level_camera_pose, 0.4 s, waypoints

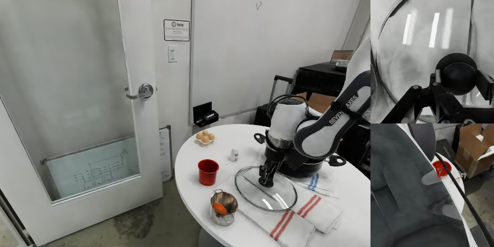R 346 538 555, 0 100 0, -82 0 -57, 46. Camera 595, 1 46 89, 100 -2 0
R587635389500600500418500443046

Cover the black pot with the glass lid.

R583624386500600499418500443006
